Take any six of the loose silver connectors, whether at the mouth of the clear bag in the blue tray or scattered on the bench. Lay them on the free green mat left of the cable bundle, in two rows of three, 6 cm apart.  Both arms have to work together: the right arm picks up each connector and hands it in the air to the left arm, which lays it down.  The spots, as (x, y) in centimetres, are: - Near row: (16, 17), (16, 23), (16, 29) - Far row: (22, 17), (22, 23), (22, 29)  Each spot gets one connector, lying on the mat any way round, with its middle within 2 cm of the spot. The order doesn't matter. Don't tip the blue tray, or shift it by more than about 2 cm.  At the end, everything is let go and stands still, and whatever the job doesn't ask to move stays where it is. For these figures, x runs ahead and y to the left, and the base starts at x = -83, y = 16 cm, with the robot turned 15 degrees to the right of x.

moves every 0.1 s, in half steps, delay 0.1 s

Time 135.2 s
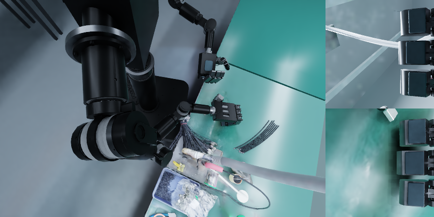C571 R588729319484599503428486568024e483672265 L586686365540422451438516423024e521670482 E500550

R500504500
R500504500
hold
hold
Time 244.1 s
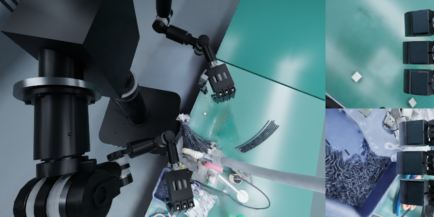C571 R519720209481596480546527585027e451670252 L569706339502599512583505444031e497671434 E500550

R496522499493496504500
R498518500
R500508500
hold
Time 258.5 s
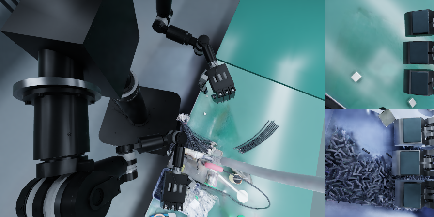C571 R516729213496599513574494567017e459667258 L569705339502599512583505444031e497671434 E500550

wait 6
R498502500
R498502500500498500500
R500502500
R500504500
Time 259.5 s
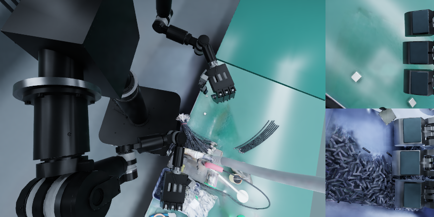C571 R516729213496599513574494567017e459667258 L569705339502599512583505444031e497671434 E500550

hold
hold
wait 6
R500502500
R498502500
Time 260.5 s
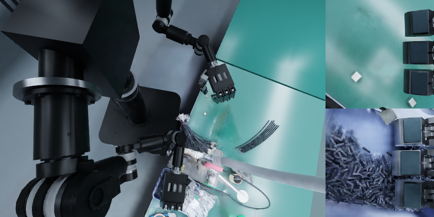C571 R516730213496599513574494567017e459667258 L569705339502599512583505444031e497671434 E500550

R498502500500500498495
R500502500500500498494
hold
hold
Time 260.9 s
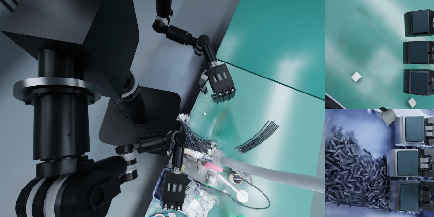C571 R517730213498599512574493567009e459667258 L569705339502599512583505444031e497671434 E500550

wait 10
R500500500507500496500
R502502500515500493500
R500504500516500490500
R500506500516500488500
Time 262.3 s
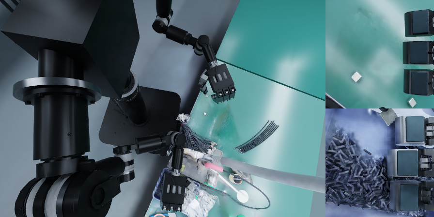C571 R517730213501598519573486566009e456667257 L569705339502599512583505444031e497671434 E500550

R500504500509500494500
R500504498
hold
hold
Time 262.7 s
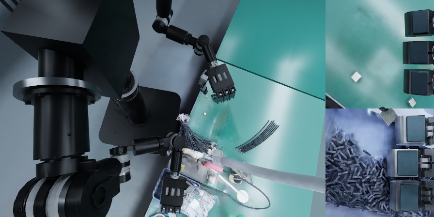C571 R517731213505597524573480565009e453668257 L569705339502599512583505444031e497671434 E500550

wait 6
R500502502
hold
hold
hold
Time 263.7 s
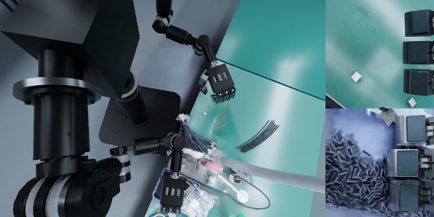C571 R517731213505597524573480565009e453668257 L569705339502599512583505444031e497671434 E500550

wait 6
R498502500500500500493
R498502500500498500493
hold
hold
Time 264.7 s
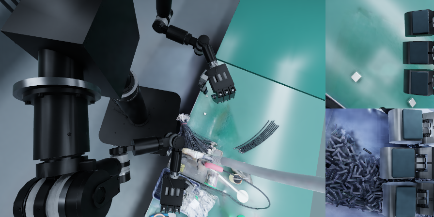C571 R517732213505597525573480566000e452668256 L569705339502599512583505444031e497671434 E500550

hold
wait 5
R500492500
R502484500500502500500
R502482500
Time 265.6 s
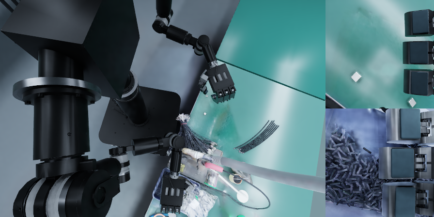C571 R516731213504597525573480566000e452668256 L569705339502599512583505444031e497671434 E500550

R500482500
R500486500
R500490500
R500494500
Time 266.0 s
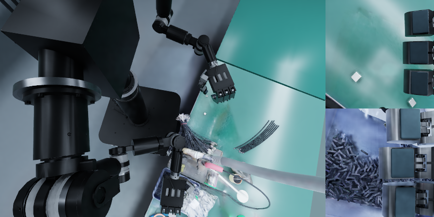C571 R517727212505597525573480565000e452668257 L569705339502599512583505444031e497671434 E500550

hold
hold
hold
R502494500502500498514
R502490500502500500510
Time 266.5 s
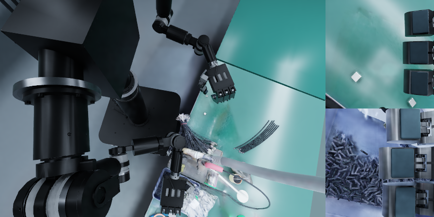C571 R517726212505597525573479565005e452668257 L569705339502599512583505444031e497671434 E500550

R506480499495494503520
R512468497489490504517
R516464499483482508512
R518464498478474511509
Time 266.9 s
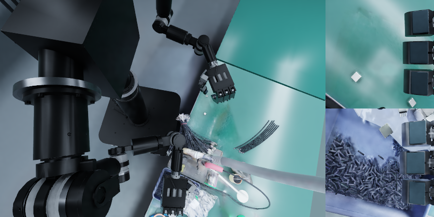C571 R518722212500598520569485571034e451668256 L569705339502599512583505444031e497671434 E500550

R514472497482478510505
R510482498487484507500
R506492499492492502500
hold
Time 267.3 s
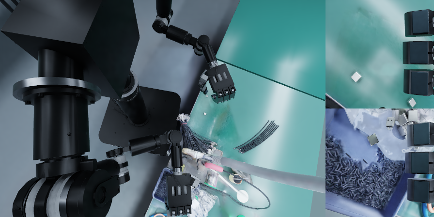C571 R521716212493599508559498581041e449669255 L569705339502599512583505444031e497671434 E500550

hold
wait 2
R498500500496490501500
R498502498492480500500
R497506495484464499500
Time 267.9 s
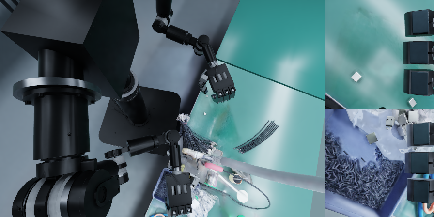C571 R521716212492600504554501584041e446669252 L569705339502599512583505444031e497671434 E500550

R494506493478452501500
R492508493478450501494
R492508493477448499494
R492508493477448499500
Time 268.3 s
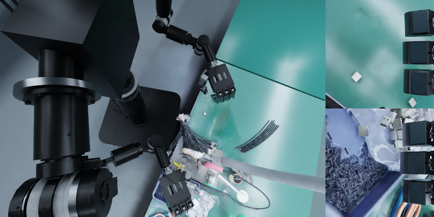C571 R520718211496599484518516597034e430670237 L569705339502599512583505444031e497671434 E500550

R492508491476450501500
R494506491476450501495
R496506491475448499495
R494508491475448499500
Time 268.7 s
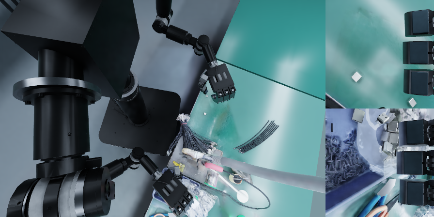C571 R520719210505595470486531594027e420667221 L569705339502599512583505444031e497671434 E500550

R494508491476450501500
R496514493484466501500
R496520493490482500500
R498520498496492499500
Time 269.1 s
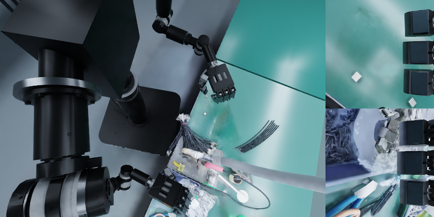C571 R519722209516590460459543580027e418662205 L569705339502599512583505444031e497671434 E500550

R500516500
R502508500
hold
hold
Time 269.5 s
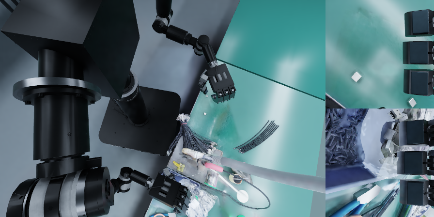C571 R519724208517590459457544579027e419663205 L569705339502599512583505444031e497671434 E500550

hold
hold
hold
R500502500
R500504500
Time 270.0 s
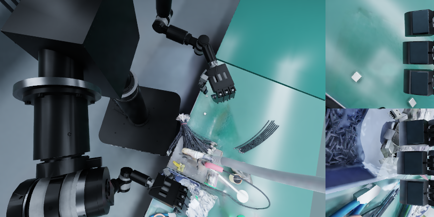C571 R519724208517590459457544579027e419663206 L569705339502599512583505444031e497671434 E500550

R502504502
R502506502
R500504500
hold
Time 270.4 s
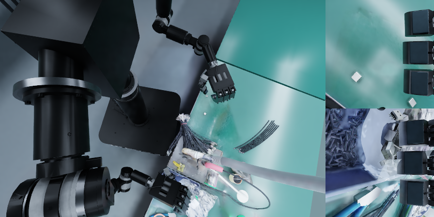C571 R519725209517589459457544579027e420663206 L569705339502599512583505444031e497671434 E500550

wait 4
R502500500
R502502500
R503502503500492500500
R505500505500486500500
R512500508498466500500
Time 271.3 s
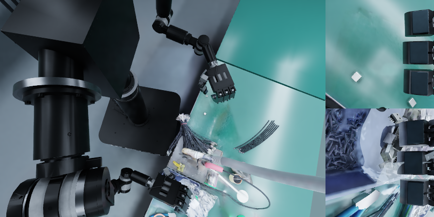C571 R520725209519590460454544577027e421663204 L569705339502599512583505444031e497671434 E500550

R517500511498450500500
R514498507498454500500
R513498505498460500500
R509488502498478500500
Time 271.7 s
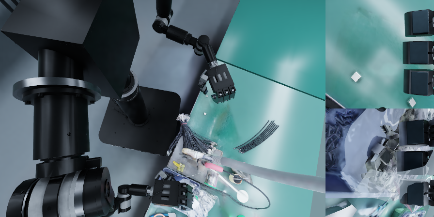C571 R522725212531590469432544559027e423658191 L569705339502599512583505444031e497671434 E500550

R503478497
R500476500502508500500
R500476500506516501500
R498486500515534503500
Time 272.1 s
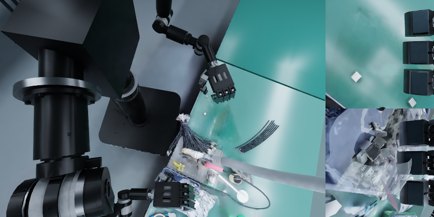C571 R523721212531590470431544558027e423655188 L569705339502599512583505444031e497671434 E500550

R498496498521548504500
R497500505523552503500
R497500505523552503500
R497500507523552503500
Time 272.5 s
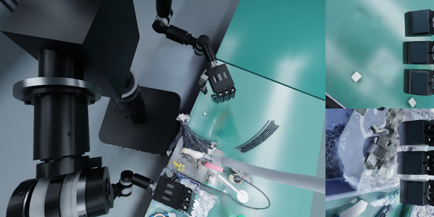C571 R523720212519595474455532583027e419661201 L569705339502599512583505444031e497671434 E500550

R499500504523552503500
R499498504523552503500
R498498502523552503500
R501498504523552503500
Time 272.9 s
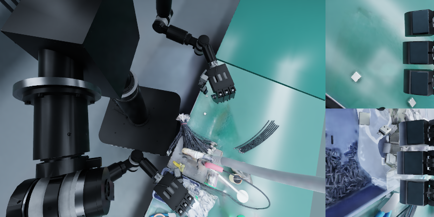C571 R522720212507599484491516598027e421667222 L569705339502599512583505444031e497671434 E500550

R501500504523554503500
R501498504523554501500
R499498504521552502500
R501498504521552504500
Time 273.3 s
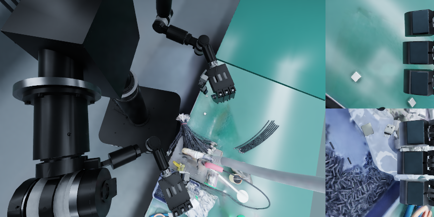C571 R522719212501600501535498594027e434670243 L569705339502599512583505444031e497671434 E500550

R503496503523552503500
R503496503518542500500
R503498503513530501500
R500500502506516501500
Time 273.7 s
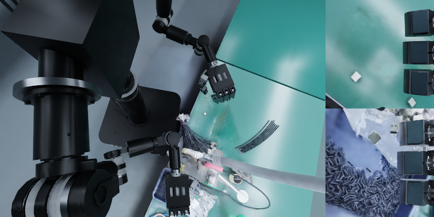C571 R522719212502599513561489579027e447669253 L569705339502599512583505444031e497671434 E500550

hold
hold
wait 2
R493500497491500506500
R487502495482500512500
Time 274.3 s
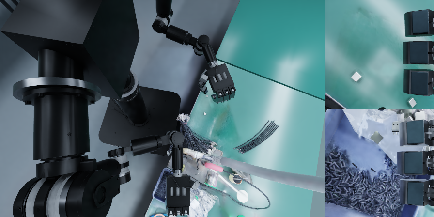C571 R522719212500599514564489576027e451669255 L569705339502599512583505444031e497671434 E500550

R478504490470498523500
R469506488459498529500
R475508489464500524500
R480512492472500520500
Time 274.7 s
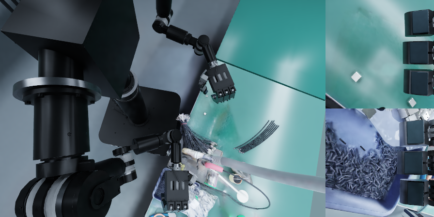C571 R516721210483598490563518576027e457668256 L569705339502599512583505444031e497671434 E500550

R491518498486500511500
R500522500
R500516500
R500510500
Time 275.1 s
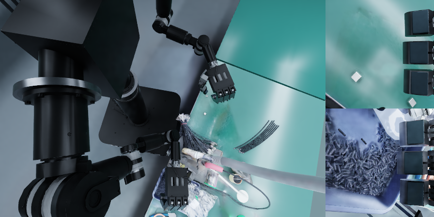C571 R514725209477595481561529573027e464666258 L569705339502599512583505444031e497671434 E500550

R500504500
hold
hold
hold
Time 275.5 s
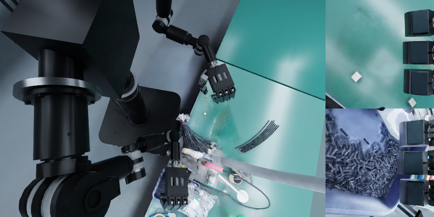C571 R514726209477595481561529573027e465666259 L569705339502599512583505444031e497671434 E500550

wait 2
R500502502
R503506503
R500504502
hold
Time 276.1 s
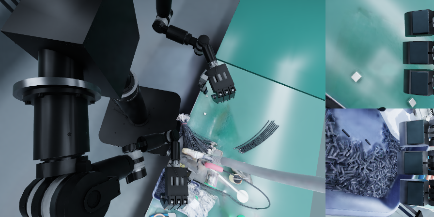C571 R515726210477595481561529573027e466665259 L569705339502599512583505444031e497671434 E500550

hold
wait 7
R494500499498500498500
R488500501
R488498503
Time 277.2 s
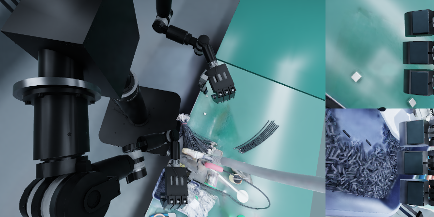C571 R514726210479596480562529573027e466665259 L569705339502599512583505444031e497671434 E500550

R488498503
R494486501
R498476500
R502480502507502494500
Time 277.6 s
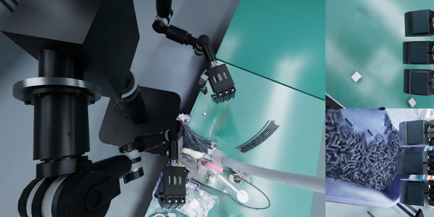C571 R512725211477595481562529573027e462666259 L569705339502599512583505444031e497671434 E500550

R506484501512504489500
R513498505523508481500
R518510506533514474500
R513510505528512480500
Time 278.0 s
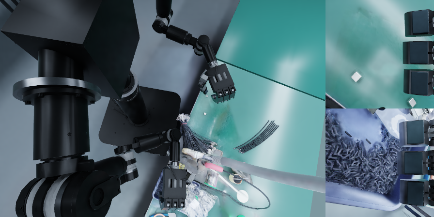C571 R514723211488599495568512573027e457667258 L569705339502599512583505444031e497671434 E500550

R509508504519508486500
R505504503510504492500
hold
hold
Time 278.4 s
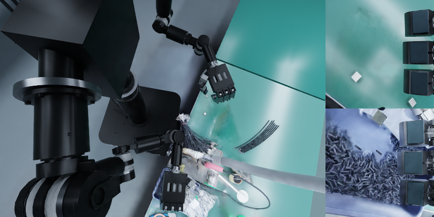C571 R516724212497600508572497570027e456668257 L569705339502599512583505444031e497671434 E500550

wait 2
R505508497498498502500
R509516496
R506516499500498502491
R502512500500498502491
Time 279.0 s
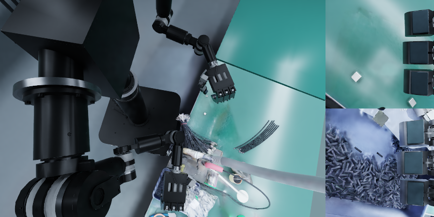C571 R517726212495600508571498571022e457667257 L569705339502599512583505444031e497671434 E500550

R500508500
R500508500
R500506500
R500504500
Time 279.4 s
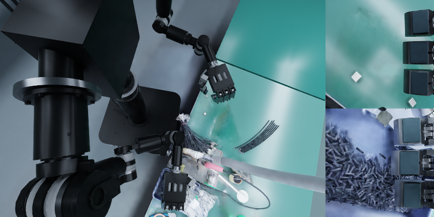C571 R517728212495600507570498571017e458667257 L569705339502599512583505444031e497671434 E500550

hold
hold
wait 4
R502500500500502498500
R506502499
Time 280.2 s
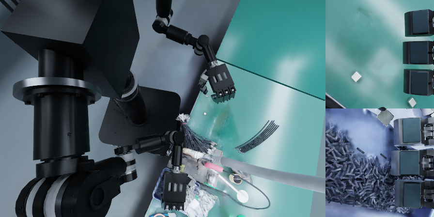C571 R517729212495600507571498571017e458667257 L569705339502599512583505444031e497671434 E500550

R504504499
hold
R500504500
R500504500
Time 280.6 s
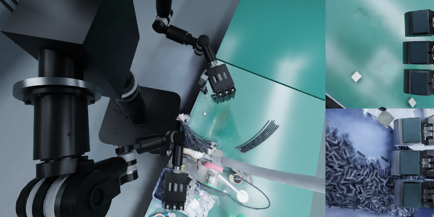C571 R518729212496600507571498571017e459667257 L569705339502599512583505444031e497671434 E500550

hold
hold
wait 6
R500502500502498500500
hold
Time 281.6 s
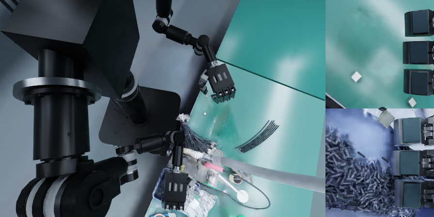C571 R518730212496600507571498571017e459667257 L569705339502599512583505444031e497671434 E500550

R500502500502500500494
R500500500500500500494
hold
hold
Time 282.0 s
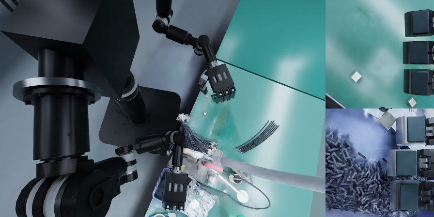C571 R518730212496600508571497571009e459667257 L569705339502599512583505444031e497671434 E500550

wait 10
R500496498
R500490498
R500492500500500500519
R500496500500500500519
